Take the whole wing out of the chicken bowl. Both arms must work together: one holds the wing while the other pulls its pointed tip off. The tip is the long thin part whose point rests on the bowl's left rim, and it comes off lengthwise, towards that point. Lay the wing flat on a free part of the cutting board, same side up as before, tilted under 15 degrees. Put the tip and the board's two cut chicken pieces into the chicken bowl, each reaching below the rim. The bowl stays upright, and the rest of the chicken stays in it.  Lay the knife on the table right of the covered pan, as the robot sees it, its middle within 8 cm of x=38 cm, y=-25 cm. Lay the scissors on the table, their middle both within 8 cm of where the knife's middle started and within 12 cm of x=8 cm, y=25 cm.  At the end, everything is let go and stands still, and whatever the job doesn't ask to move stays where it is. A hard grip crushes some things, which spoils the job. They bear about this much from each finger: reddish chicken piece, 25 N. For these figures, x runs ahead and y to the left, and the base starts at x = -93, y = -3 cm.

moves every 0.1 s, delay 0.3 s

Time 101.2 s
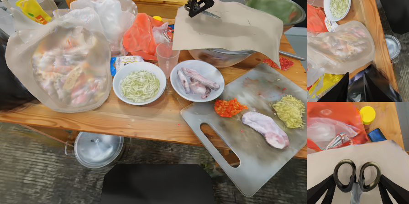C560 R532563377463592514534499594067e568486307 L418545294542585533463549421024e364510218

R507504498
R507504498
R505503499
R503502500
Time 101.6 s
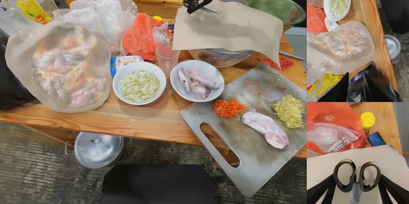C560 R531561377462591515534499594067e568485307 L418545294542585533463549421024e364510218

R501502499
R501502500
R501502499
hold
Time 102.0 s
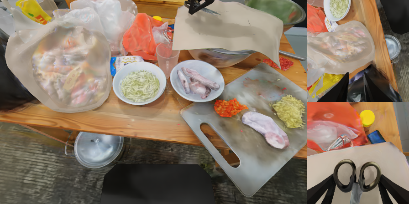C560 R532561377462591515534499594067e569485306 L418545294542585533463549421024e364510218

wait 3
R496500489500501500500
R492500477499502499500
R488496464498501499500
R487497462499502499500e517477484
R487501458498502500500e519481484
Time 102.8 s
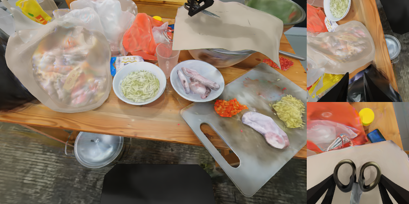C560 R532562375463591516537499593067e571484305 L418545294542585533463549421024e364510218

R484500457497501501500
R482497458498500500500
R482495461499501500500
R486498460498502500500e511488488
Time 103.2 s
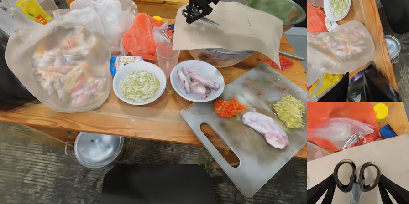C560 R529562365465592518542498591067e576476300 L418545294542585533463549421024e364510218

R487499460498501500500e513492489
R484498459498501501500
R483496461499501500500
R482497460499501500500
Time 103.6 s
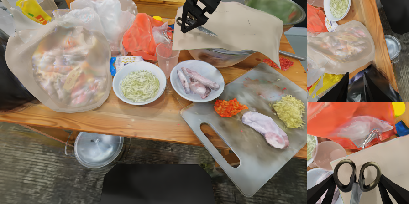C560 R523561349467593519547499588067e579468295 L418545294542585533463549421024e364510218

R482501460499501499500e504498495
R482504459499500499500e506503499
R480505458498500501500
R486511459497501500500
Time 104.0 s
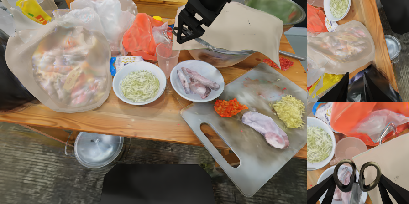C560 R520560336469593521553499585067e581464291 L418545294542585533463549421024e364510218

R485510460498500499500e499510507
R483511459498500499500e499515511
R480514456497499501500
R485515458497500499500
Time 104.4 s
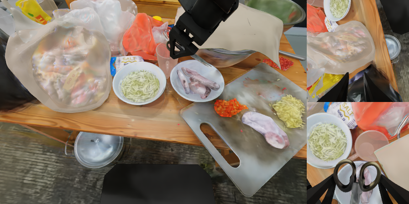C560 R515561324471593523558498581067e581465291 L418545294542585533463549421024e364510218

R482513459498499499500e487521518
R482514459498499499500e489530522
R481515456496499501500
R482512458498498500500
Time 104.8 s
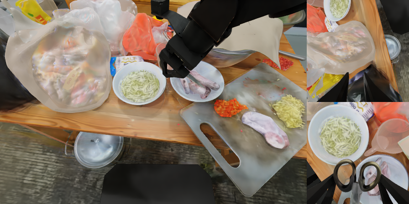C560 R511565311473593524563498578067e579469295 L418545294542585533463549421024e364510218

R482511460499498500500e481555529
R481515456496499501500e478572532
R479516454496498501500
R481520465497497501500
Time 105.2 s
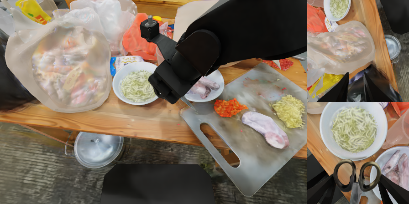C560 R507569299476593526567496574067e574481303 L418545294542585533463549421024e364510218

R483510475497497502500
R493504488e487521503
R491501493 Le500510507
R494510495 L500502503e500513507
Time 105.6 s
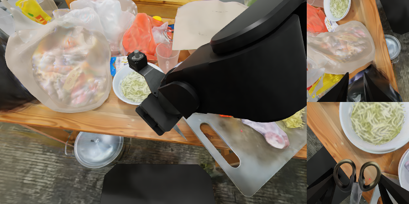C560 R501576287476594524568499573067e566505312 L418545294542585533463549421024e364510218

R496514496 L503506502
R497515496 L502507503
R497516496 L502506502
R496518499 L502504503
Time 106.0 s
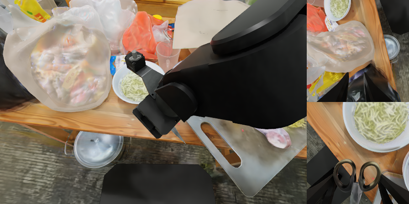C560 R502575284476594523569500572067e566508312 L420543293542585533464548420024e366511217

R496521499 L501505503
R501519502 L502504499
R497519502 L500505505
R500517505 L504504499
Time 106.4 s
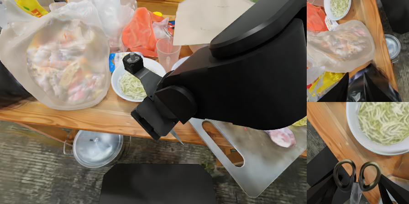C560 R497573289473594522566501575067e562506318 L416538297541585533464548420024e363508222

R496518503 L500506505
R499520506 L504504498
R496519507 L499506504
R500517509500502497500 L503503500
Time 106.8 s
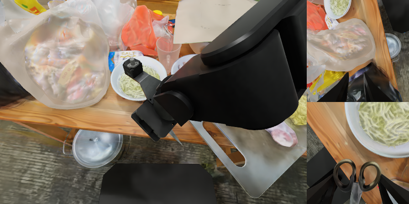C560 R497575289473594522566501575067e561506318 L416536297541585533464549420024e363508222

R497511508 L502502499
R497510507 L502502499
R498510506 L502502500
R498510505 L502502500
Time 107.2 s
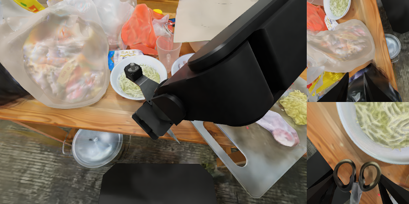C560 R501583287475594522566501575067e565509314 L420540294541585534464549421024e367511219

R498510505 L502502500
R499509504 L502502500
R499506503501500499515 L502502500
R499504502500500499515 L502502500
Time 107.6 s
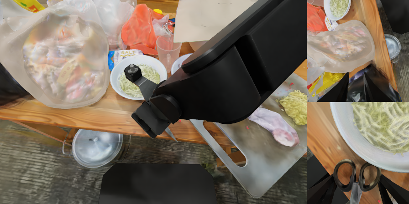C560 R500586288474594522567501575067e564509314 L420540294541585533464549421024e367511219

R499504502500500499510
R499503503
R499503503
R498502502
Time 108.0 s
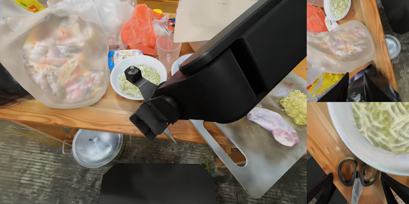C560 R500587288474594521566501575080e564509314 L421540294541585533464549421024e367511219

R498501501
hold
hold
hold
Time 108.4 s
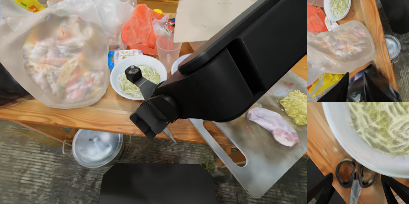C560 R500587289475594522567500574081e564509314 L421540294542585533464549421024e367511219

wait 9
R500492500
R500482500
R498473500e509494498
R498471498e511497498
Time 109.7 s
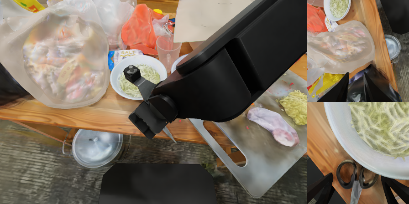C560 R500587289476595522567500574081e564508314 L421540294542585533464549421024e367511219

R501467487499499503500
R506462484
R503461485501498504500
R503468485501498504500e504497499
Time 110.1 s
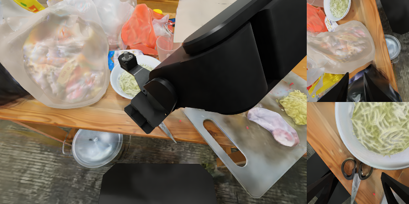C560 R500578289478595522567498574081e565505313 L421540294542585533464549421024e367511219

R501483489501498503500e502502500
R498494493500497503500
R499500496
R500499498
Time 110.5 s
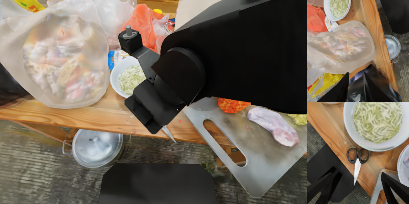C560 R502565285477595523569499573081e567501312 L421540294542585533464549421024e367511219

R500499498
R500499498
hold
hold
hold
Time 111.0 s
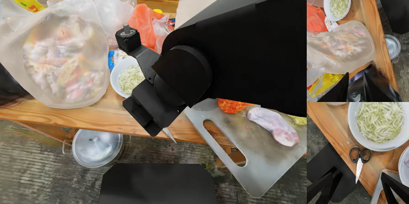C560 R502564284476594523568500574081e567501312 L421540294542585533464549421024e367511219

hold
hold
R501502500
R501502500
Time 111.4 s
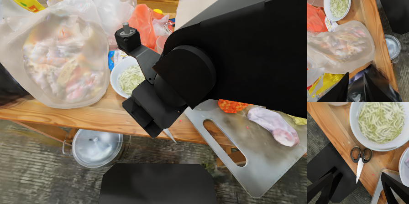C560 R502563284475594523567500574081e567501312 L421540294542585533464549421024e367511219

R500502500
hold
hold
hold
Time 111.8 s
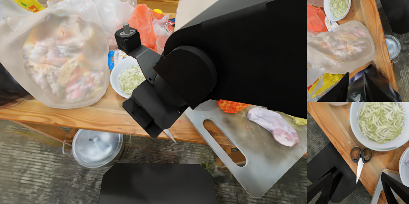C560 R502563284475594522567500574081e567501312 L421540294542585533464549421024e367511219

hold
hold
hold
hold
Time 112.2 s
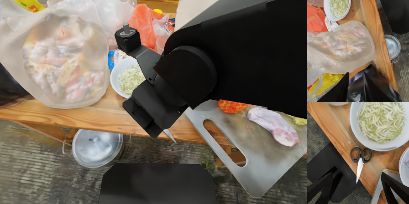C560 R502563284475594522567500574081e567501312 L421540294542585533464549421024e367511219

hold
hold
hold
hold
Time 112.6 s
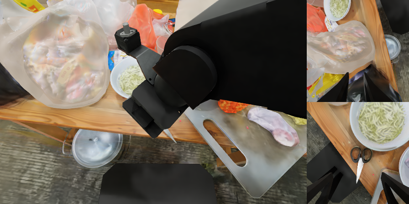C560 R502563284475594522567500574081e567501312 L421540294542585533464549421024e367511219

done
